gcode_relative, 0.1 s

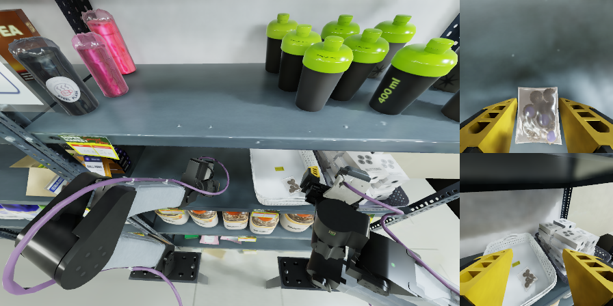R 188 -232 257, 93 -37 -4, -37 -93 -6, 69. L 291 137 13, 59 -12 -80, -20 -98 0, 57. Camera -56 12 625, 65 5 -76, 5 -100 -2

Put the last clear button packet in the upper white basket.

T1 G91 G1 X0.0 Y0.0 Z0.0 A0.0 B0.0 C0.0 S70.3
T2 G91 G1 X0.0 Y0.0 Z0.0 A0.0 B-0.1 C0.2 S51.4
